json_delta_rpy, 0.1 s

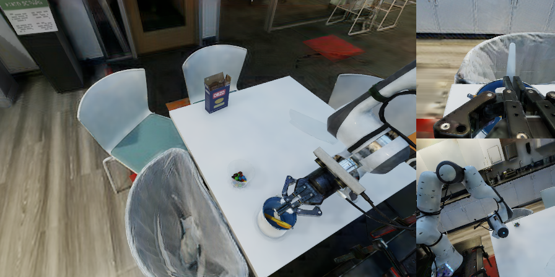R 393 284 114, -2 94 -34, 100 2 -1, 8. Camera 294 569 662, 58 -30 -76, -44 -90 2

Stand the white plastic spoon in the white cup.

{"arm": {"grip": 0.06}}
